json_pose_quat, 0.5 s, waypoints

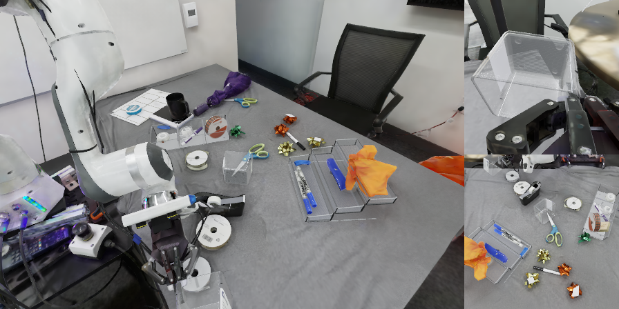R 239 -523 98, -27 -91 -32, -95 31 -8, 3. Camera 263 -724 617, 40 62 -67, 81 -58 -6
{"arm": {"position": [0.239, -0.523, 0.098], "rotation": [0.452, 0.458, -0.673, 0.366], "gripper": 0.003}}

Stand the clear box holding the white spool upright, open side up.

{"arm": {"position": [0.291, -0.525, 0.117], "rotation": [0.191, 0.341, -0.877, 0.280], "gripper": 0.000}}
